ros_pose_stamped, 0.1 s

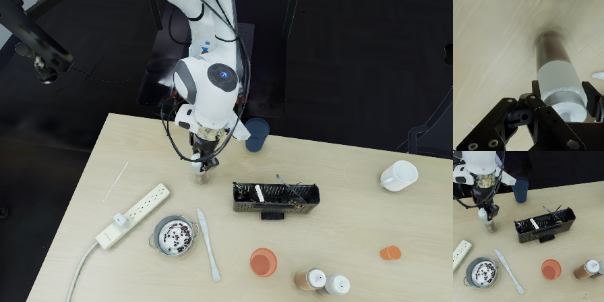R 468 41 126, 15 -21 -97, 82 58 1, 49. Camera 817 164 893, -46 -5 -89, -11 99 0
pose: {position: {x: 0.4680, y: 0.0409, z: 0.1258}, orientation: {x: 0.456, y: 0.880, z: -0.057, w: 0.117}}
gripper: {position: 0.0489}

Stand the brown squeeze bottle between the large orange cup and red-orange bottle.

pose: {position: {x: 0.4700, y: 0.0398, z: 0.1230}, orientation: {x: 0.455, y: 0.881, z: -0.061, w: 0.115}}
gripper: {position: 0.0092}
